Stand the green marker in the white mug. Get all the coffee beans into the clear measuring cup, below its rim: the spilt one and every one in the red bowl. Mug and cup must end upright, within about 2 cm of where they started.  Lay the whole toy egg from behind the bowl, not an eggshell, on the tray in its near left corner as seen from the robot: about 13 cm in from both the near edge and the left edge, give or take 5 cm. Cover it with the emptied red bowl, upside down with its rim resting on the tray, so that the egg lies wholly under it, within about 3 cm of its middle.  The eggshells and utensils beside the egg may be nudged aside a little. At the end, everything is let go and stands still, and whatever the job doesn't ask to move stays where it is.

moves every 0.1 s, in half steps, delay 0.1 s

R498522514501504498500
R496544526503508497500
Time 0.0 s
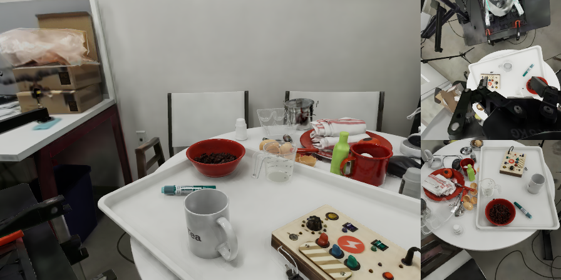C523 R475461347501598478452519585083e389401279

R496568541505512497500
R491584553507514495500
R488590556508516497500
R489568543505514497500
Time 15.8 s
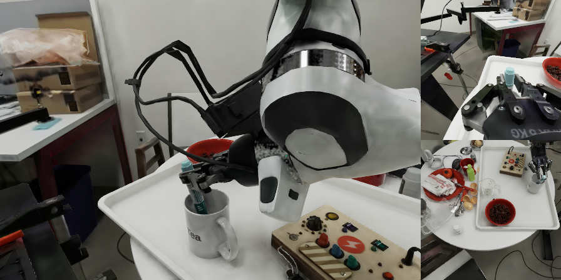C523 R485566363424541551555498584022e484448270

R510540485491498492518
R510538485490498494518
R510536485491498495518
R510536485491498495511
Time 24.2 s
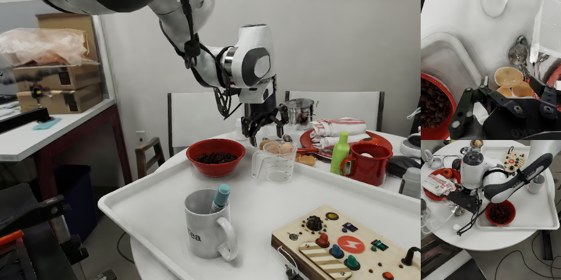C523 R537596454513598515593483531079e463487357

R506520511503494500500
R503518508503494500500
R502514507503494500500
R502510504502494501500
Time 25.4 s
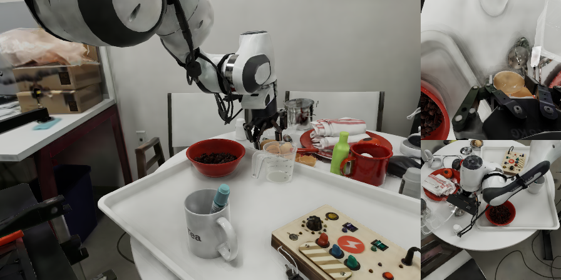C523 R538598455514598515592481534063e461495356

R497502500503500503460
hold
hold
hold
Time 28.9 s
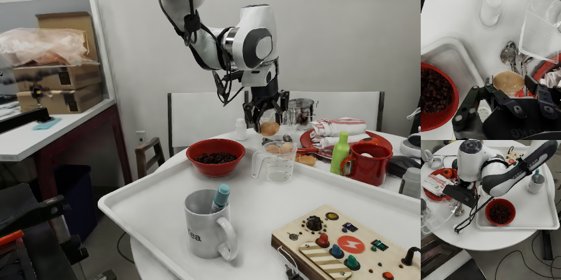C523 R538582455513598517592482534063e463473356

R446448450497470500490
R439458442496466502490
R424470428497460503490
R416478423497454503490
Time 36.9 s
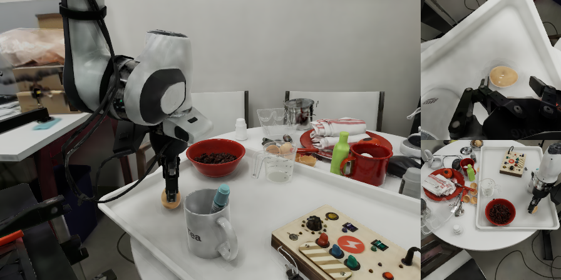C523 R472590393487598515482482597079e468432329

R575416521513490498489
R574438522514488499492
R573460535514486499492
R577472549517486499492
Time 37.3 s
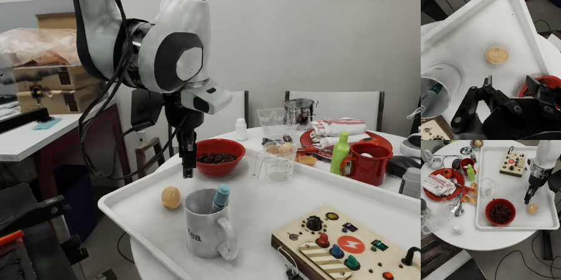C523 R482579394488598519478479595068e469426320

R579480556518486500493
R576490559518486500494
R570498559519488503494
R562504557519490503494
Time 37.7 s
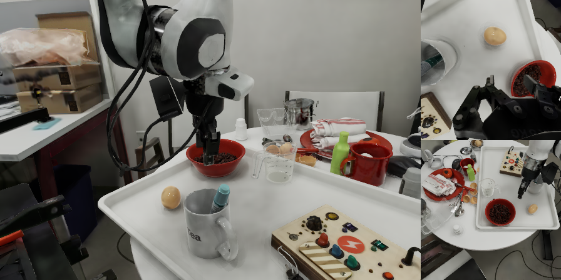C523 R493575398490597523472475593057e471427315

R550506552516492503500
R543510548514492505500
R535512544513494503500
R531512540513494503500
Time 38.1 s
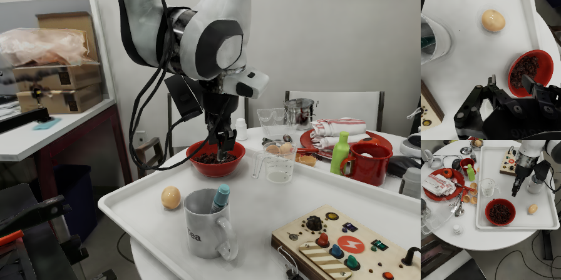C523 R499575402490596526468472590054e475431314

R528512538512496505500
R525512535512496505500
R522510533512496505500
R523510531510496504500
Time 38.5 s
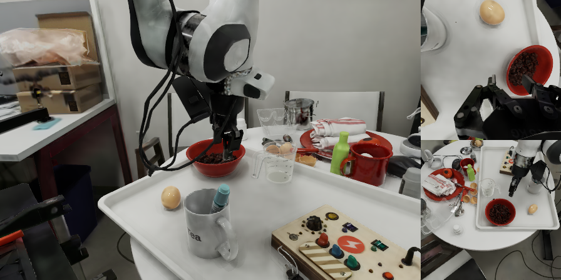C523 R502576404489596527466471589054e477433314

R523510531510498504500
R520508528510498504500
R514508526510498504500
R511506523509498505500
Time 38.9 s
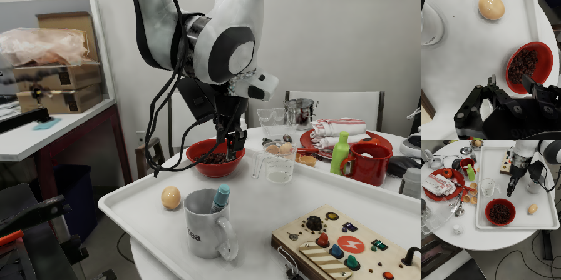C523 R504576406489595528465470589054e478435314

R511506521507498504500
R511504521507500504500
R510504519507500504500
R508506515507500504500
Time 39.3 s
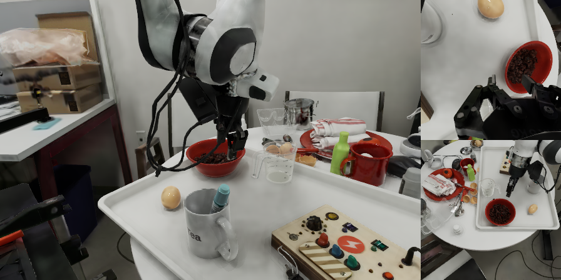C523 R504576407489595529465469588054e479436313

R506506511506500502500
R503504505
R500500506
R497498503
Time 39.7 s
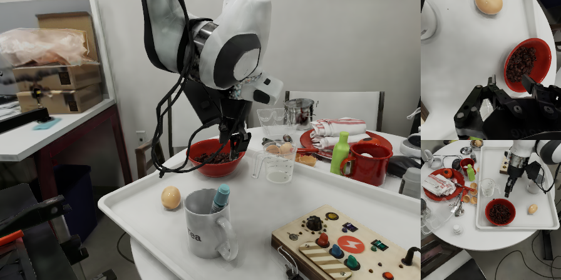C523 R505577408487594532465466587054e481438312

R499496502
hold
hold
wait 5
R499512502500500500484
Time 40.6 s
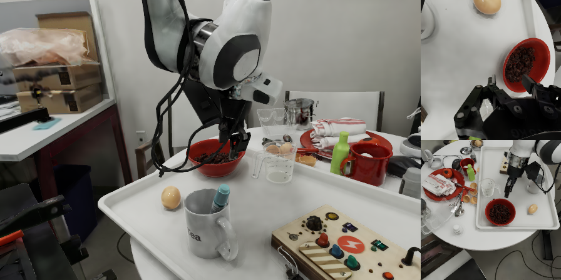C523 R505577409487594532465465587054e481439313

R499526507498500499484
R497546513498500499477
R497564521500500500486
R498568527502502501492
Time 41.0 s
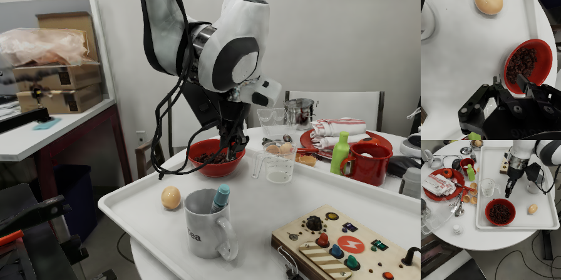C523 R504579409487594531464467587032e481440314

R499570528
R502562525
R503554521
R504542520
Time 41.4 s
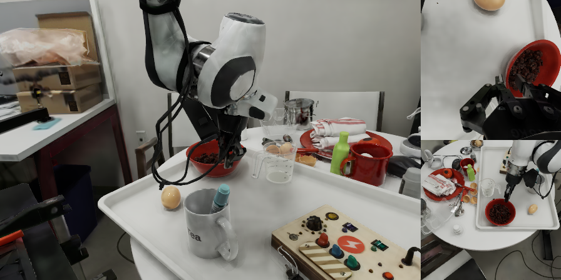C523 R503588411487594531464466587028e482445319

R505534515
R505526512
R505522510
R503520508
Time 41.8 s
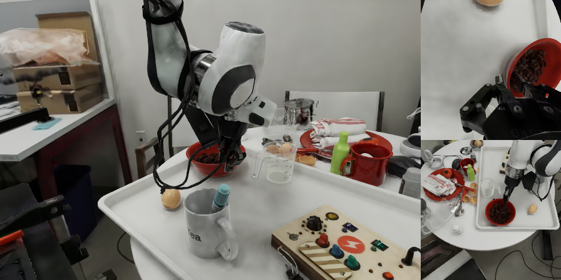C523 R503590413487594531464466587028e483448320

R502518507
R502518507
R502518507
R502516504500502500472
R502512504500502500472
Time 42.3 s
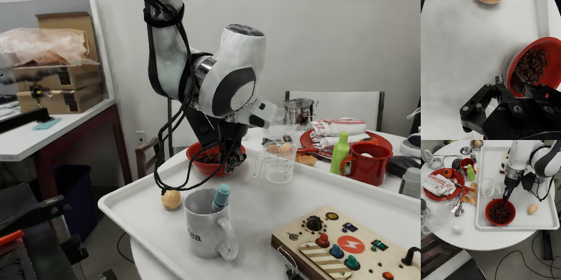C523 R503591413487594532465466587026e483449320

R500506503500502500475
R502500501500502500484
R500498500500500500493
R501496498498500499495
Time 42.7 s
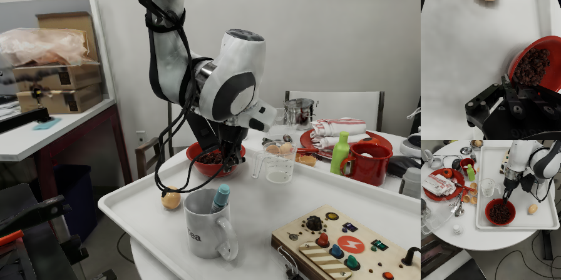C523 R503593414487594532465465587004e483450321

R501496498498500499495
R501496498498500499495
hold
hold
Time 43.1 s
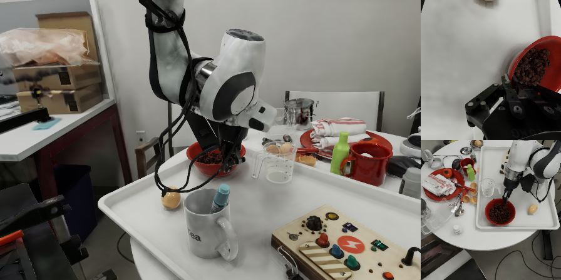C523 R503592414487594532466466587004e483450321

hold
hold
R500468497
R500440497
R498426496
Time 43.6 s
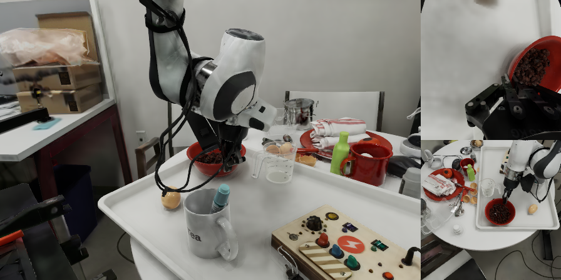C523 R505591414488594532465466587004e483449321

R492418493
R485432487
R482448481498500506495
R480468480498500506495
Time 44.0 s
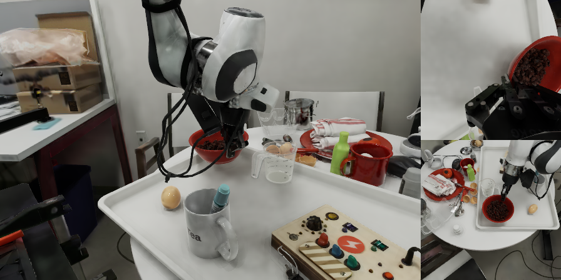C523 R506583416490594533464466587004e481444320

R479480482499500507495
R480486483499500507495
R481488486499500507495
R484486488499500507495
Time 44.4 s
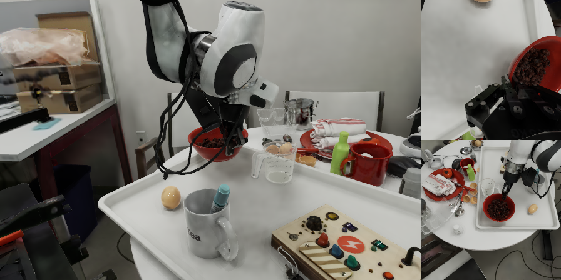C523 R506581415490594532464466587004e481442319

R484486491499500507495
R487486491
R491490492
R495494493
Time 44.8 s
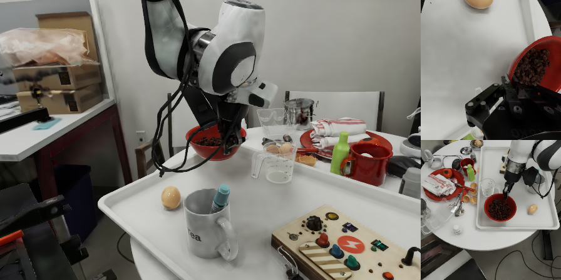C523 R504580414487594532467466588004e481441317

hold
hold
hold
R503502503
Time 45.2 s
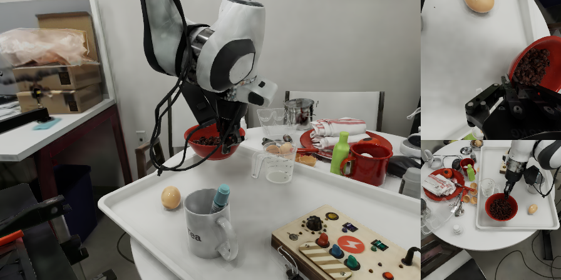C523 R503579413487594532466466587004e480440317

R503502503
R503502503
R503502503
R503502503
R503502503
R503502503
R503476503
R503452503
R506408500498498499495
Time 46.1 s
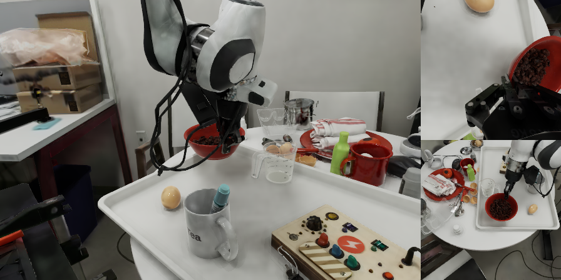C523 R503578414487594532466465587004e479439316

R508372494
R531358480485492492495
R551360463475486489495
R571398453466482484495
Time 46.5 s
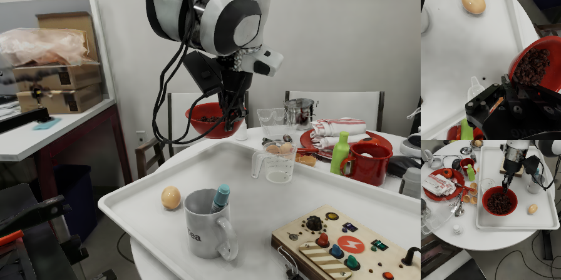C523 R507563414486594530463467587004e476432312

R585430458466480481495
R575462470472484483495
R585486473470482482495
R594498471469478478495
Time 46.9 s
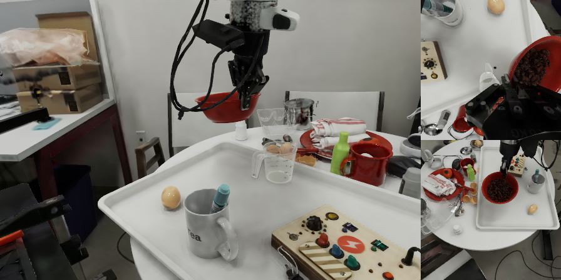C523 R516550408490599514454483587004e470424313

R588502476470480479495
R595502480472480478495
R601502479470478476495
R592506483474480478495
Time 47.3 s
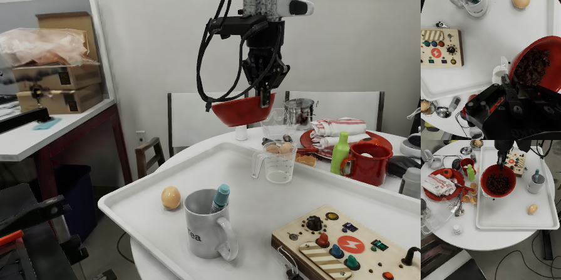C523 R528548402499600497443502582004e469425317

R598508482473480476495
R602508481470478474495
R594508484473480476495
R598508485474480475495
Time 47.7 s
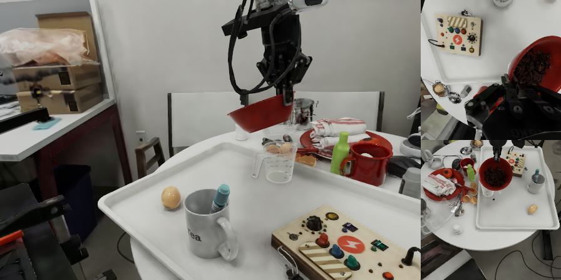C523 R539547398510598485437518575004e469428322

R600506484476480473495
R597506484476480473495
R587508486477482475495
R577508491480484477495
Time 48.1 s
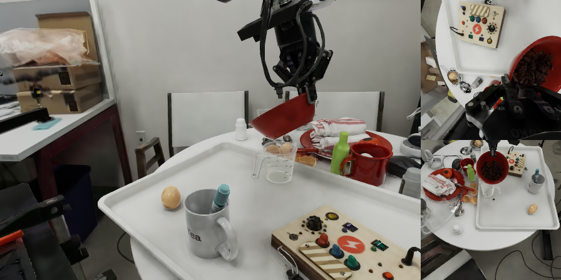C523 R549546395521595477433531568004e470430325

R566510494483486480495
R558510498485488481495
R551510500486488485495
R546512503486490485495
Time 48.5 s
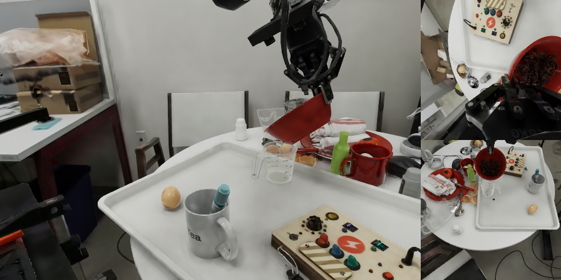C523 R557546392529591471432541561004e470433327

R541516504488490484495
R540518506488490484495
R536520508489490485495
R533518508491492486495
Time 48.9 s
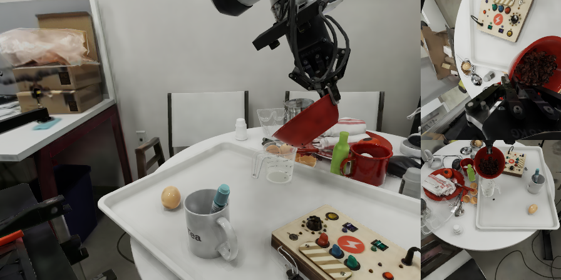C523 R559547392533589469432545557004e471434329

R532518509492492485495
R529516509493494486495
R523514510495496488495
R520512510496498489495
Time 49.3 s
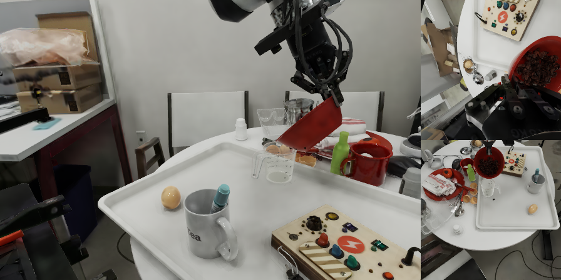C523 R561548392536587467431549554004e471435330

R520510510498498490495
R522510508498498490495
R522510508498498490495
R516512509499500492495
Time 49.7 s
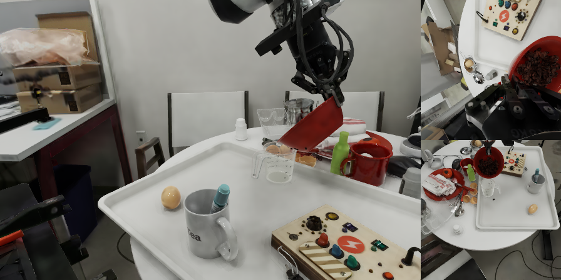C523 R562548392538586467431550553004e471436331

R511510509
R506506508
R505502504
hold
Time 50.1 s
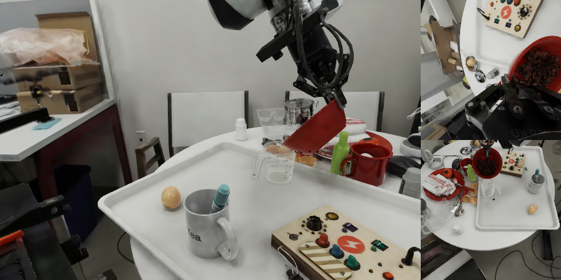C523 R563549393540585466433553552004e471438332

hold
hold
hold
hold
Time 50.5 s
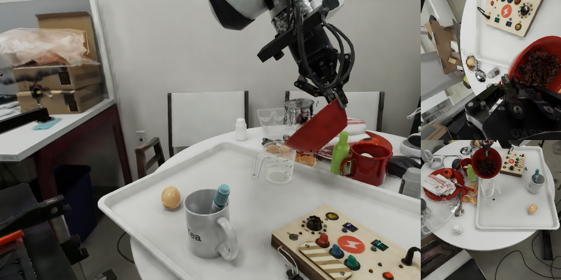C523 R564549393541585466433553553004e471438332

hold
R497500497
R497500497
R497500497
R490494502494500495495
R483490507488500487495
R475486513482500481495
R468484515477502477495
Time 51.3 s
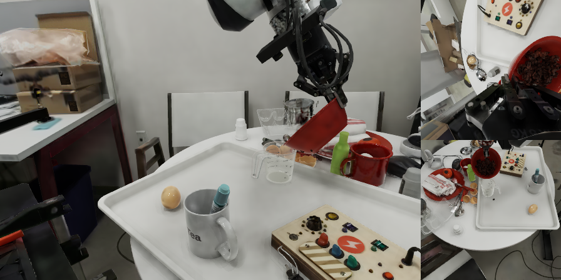C523 R564549394543583466435555552004e470438333

R467480513476502476495
R470480510476504476495
R476480506479504479495
R480480504480504480495
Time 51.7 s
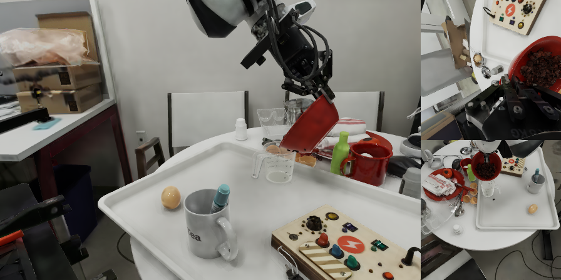C523 R559547398552575459441566546004e466438339

R486480501482504481495
R487482499483504483495
R489484501485504484495
R489486501485502487495
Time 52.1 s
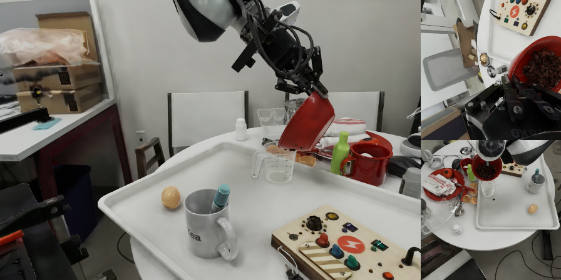C523 R556545400558567454447574541004e463439343

R490486502486502488495
R492488501488504489495
R494488500489504491495
R494488500489504491495
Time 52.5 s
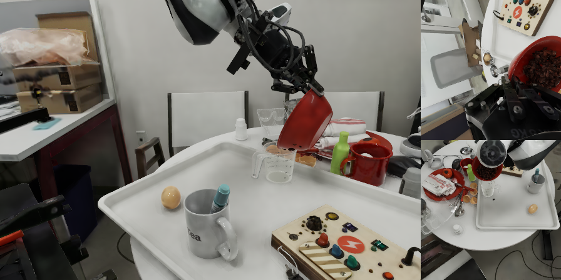C523 R555544400561563452450577539004e462439345

R496488502489504491495
R495488503488504489495
R493488505488504489495
R495490506489504488495
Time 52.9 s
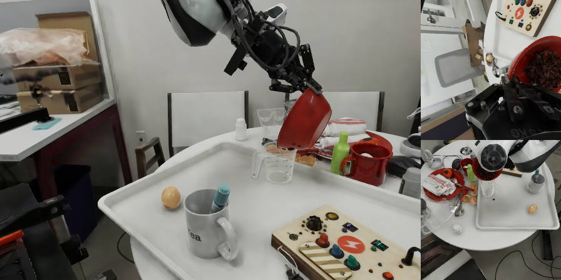C523 R554543400563560451452580537004e461439346

R495490506489504488495
R495490506489504491495
R495488506489504491495
R495488506489504491495
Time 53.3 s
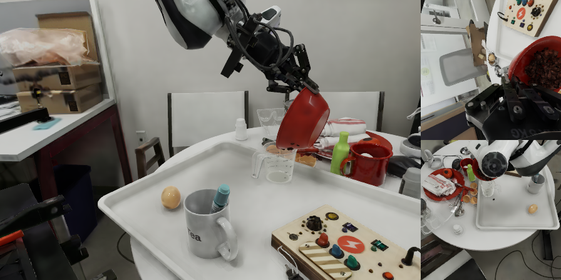C523 R553543401564557449455582535004e459440348

R495488506489504488495
R495488506489504488495
R495490506488504489495
R495490506488504489495
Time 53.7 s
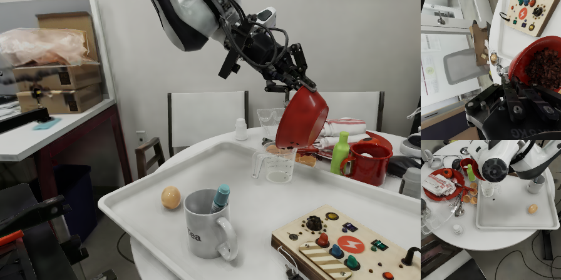C523 R552542402566554448458584533004e458441349

R495490506489504491495
R495490506491504489495
R495488506491504489495
R495488506489504488495
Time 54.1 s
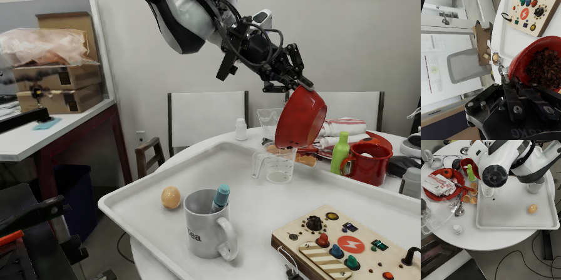C523 R551542403568550446461587531004e457442351

R493488508488504489495
R493490508488502489495
R493490508488502489495
R492490506489504488495
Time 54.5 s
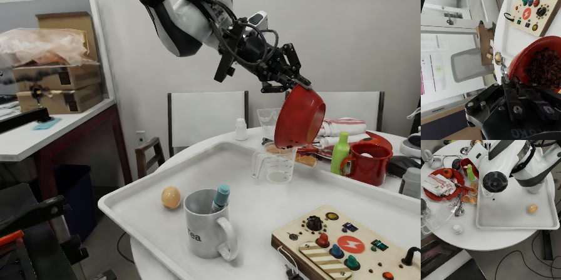C523 R550541404569547445463588529004e456443352

R492490506489504488495
R492490506489504488495
R492490506491504489495
R492490506491504489495
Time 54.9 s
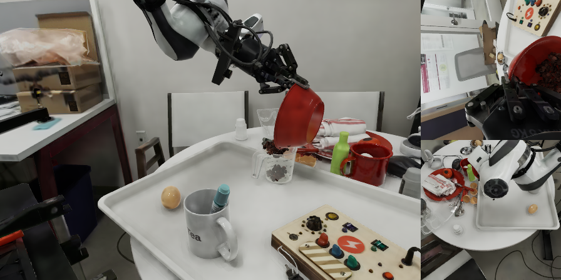C523 R549541405571542444466591526004e455445354

R492490506489504491495
R492490506488504489495
R492492506488504489495
R491494508489504488495
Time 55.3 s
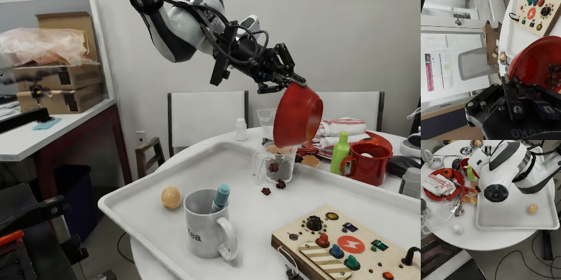C523 R548540406572539443469592524004e454446355

R491496508491504489495
R491496508491504489495
R489494506491504489495
R489494506491504489495
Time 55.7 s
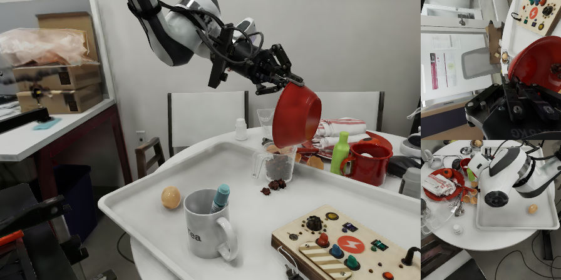C523 R547540407574536443472593522004e453448357

R489494506488504489496
R489494506488504489495
R488494508489504488495
R488494508489504488495
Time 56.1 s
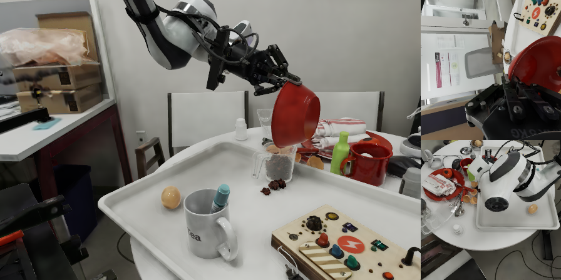C523 R546539407575532442475595519004e452449358

R485494511488504487495
R482494511486506485496
R480496514485506481496
R477498517483504480495
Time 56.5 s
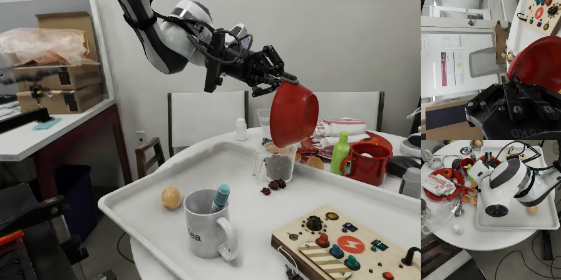C523 R544539409576526441479597516004e450452361

R476500519483504480495
R473500519483504480495
R477490517485504481496
R481482513488506484495
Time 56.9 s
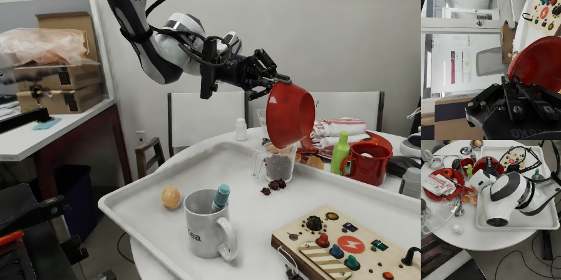C523 R541539411578516440487599509004e447458364

R486474509491506486495
R490468505492506491496
R493474502492504493496
R493482499493504496496
